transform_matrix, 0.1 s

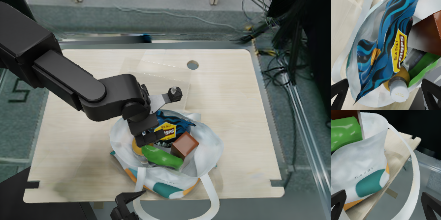R 443 -237 103, 93 -1 -36, 0 -100 1, 99. L 548 -58 193, 22 -6 -97, -23 -97 1, 99. Camera 436 -279 747, 27 37 -89, 83 -56 3
right matrix: 0.357 -0.003 0.934 0.443 0.005 -1.000 -0.006 -0.237 0.934 0.007 -0.357 0.103; gripper: 0.099
left matrix: 0.948 -0.234 0.217 0.548 -0.226 -0.972 -0.059 -0.058 0.225 0.007 -0.974 0.193; gripper: 0.099

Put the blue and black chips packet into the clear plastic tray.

right matrix: 0.356 -0.003 0.934 0.443 0.005 -1.000 -0.006 -0.237 0.934 0.007 -0.356 0.103
left matrix: 0.944 -0.235 0.232 0.552 -0.229 -0.972 -0.054 -0.059 0.238 -0.002 -0.971 0.186
